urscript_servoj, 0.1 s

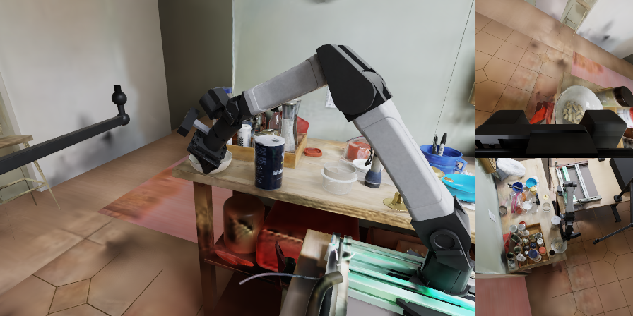R joints 14 129 103 -19 -3 -34, 564 120 44, 66 21 -72, 61 -71 36, 36. Camera -39 482 363, 73 -57 -38, -62 -79 0
servoj([0.2367, 2.2567, 1.7919, -0.3387, -0.0508, -0.5896])
rq_move(131)

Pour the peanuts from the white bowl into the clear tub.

servoj([0.2367, 2.2870, 1.8110, -0.2960, -0.0524, -0.5879])
rq_move(129)
